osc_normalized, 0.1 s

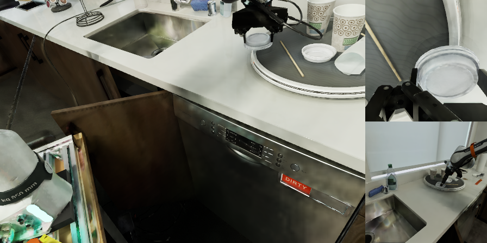R 759 131 820, 23 26 -94, -75 66 -1, 77. Camera 274 -494 1207, 20 72 -67, 90 -41 -17

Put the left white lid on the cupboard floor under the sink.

[0.000, 0.000, 0.000, 0.000, 0.000, 0.000, 0.15]
